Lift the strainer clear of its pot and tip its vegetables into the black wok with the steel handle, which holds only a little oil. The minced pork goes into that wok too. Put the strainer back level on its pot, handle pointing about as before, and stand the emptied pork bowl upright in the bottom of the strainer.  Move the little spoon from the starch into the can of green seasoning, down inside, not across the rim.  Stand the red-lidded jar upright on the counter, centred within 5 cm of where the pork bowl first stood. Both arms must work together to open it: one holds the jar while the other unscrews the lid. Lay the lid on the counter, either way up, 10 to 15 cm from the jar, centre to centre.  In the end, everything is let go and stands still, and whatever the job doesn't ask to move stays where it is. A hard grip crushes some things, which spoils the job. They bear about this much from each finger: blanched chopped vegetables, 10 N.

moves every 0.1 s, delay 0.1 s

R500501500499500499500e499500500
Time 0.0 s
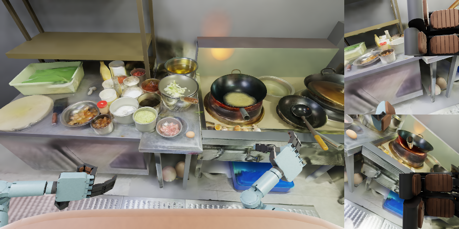C545 R605655356475569568404489475145e597625258 L404675331466546582594509534147e387630248 E500545

R497507499496499496500e497500501
R495512498493499492500e494499503
R495516497489499488500e491499504
R496518496487499484500e489499504
R497519494485499481500e486498505
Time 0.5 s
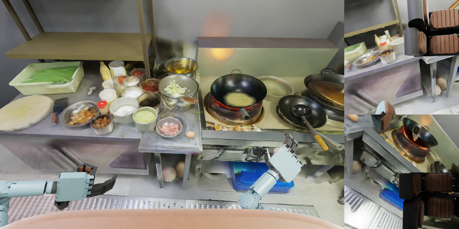C545 R604661354486580558403502475145e595624259 L404675331466546582594509534147e387630248 E500545

R499517494484499477500e485498505
R502512494484500474500e482497505
R505505494484501472500e481496505
R508496494485502470500e482496505
R511486495486504467500e481495505
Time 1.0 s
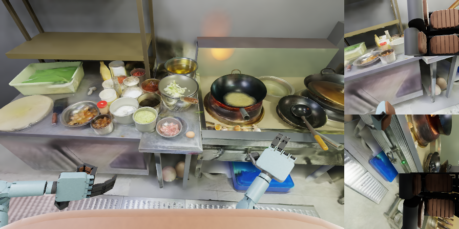C545 R606667350531590529413540470145e586623262 L404675331466546582594509534147e387630248 E500545

R512476498488505466500e479494505
R511465499490506466500e481494504
R509455499493508466500e480493503
R506445499496509466500e479493503
R503439498499510467500e480492503
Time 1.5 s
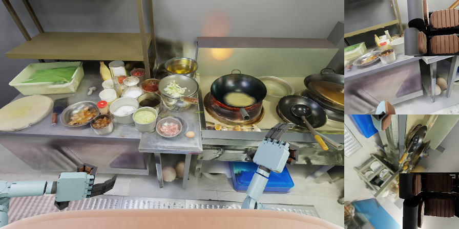C545 R613648348585553504451581467145e575620264 L404675331466546582594509534147e387630248 E500545

R498435496501511469500e482492502
R494434494502513472500e481492500
R490434492504513474500e483492501
R488438489506512477500e486493501
R487445487506511480500e488494500
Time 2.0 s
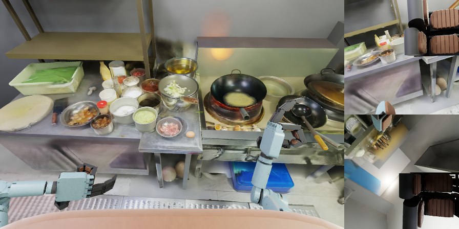C545 R610612344598499481496597476145e565616265 L404675331466546582594509534147e387630248 E500545

R487453488506509484500e489494500
R489462489506508488500e491495500
R492473491504506492500e494496500
R495485495502504496500e495498499
R498494499e499499500
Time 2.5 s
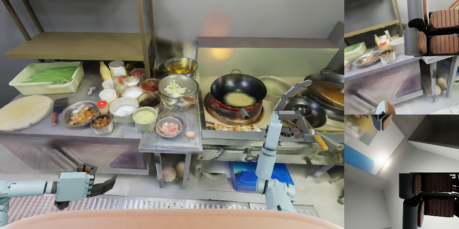C545 R604592338591477466518597485145e560613265 L404675331466546582594509534147e387630248 E500545

hold
hold
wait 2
R499502500500499500489
R497504499499499500489
R494507499498499499470
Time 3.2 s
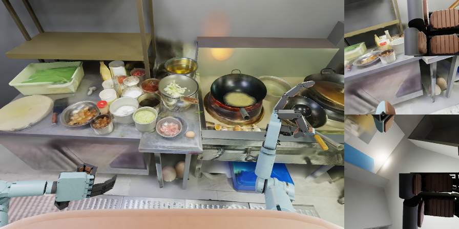C545 R604591338591477465519597485134e560613265 L404675331466546582594509534147e387630248 E500545

R491510500498498499472
R491512500498498500470
R491512499498498499473
R494508500498498499486e505506493
R496505500499499500491e504506493
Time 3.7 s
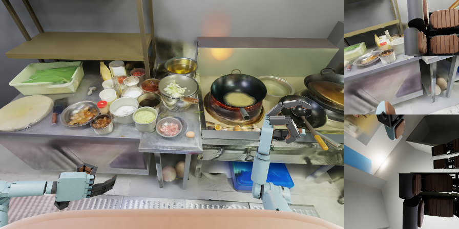C545 R599596338592475469521596482071e561615263 L404675331466546582594509534147e387630248 E500545

R497503500
R500501500
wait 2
B504502505
B509505509
B513507513
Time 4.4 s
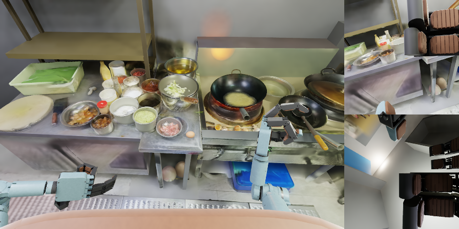C545 R598597338592474470521596482065e562616262 L403675331465546582593509534147e387630248 E500545

B515509515
B516510516
B516510517
B516510517
B516510517
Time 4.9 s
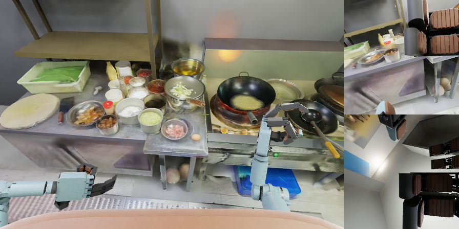C545 R600596337592474471521596482065e565615260 L406674328465546582593509535147e390628245 E500545

B516510517
B516509516
B516509516
B516509516
B516510517
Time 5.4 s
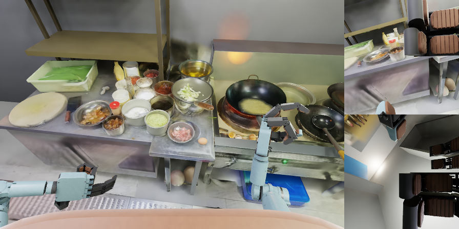C545 R602598336592474469521596481065e565617260 L407676331466546582594509533147e390630248 E500545

B516510517
B516510517
B516510517
B516509517
B516509517
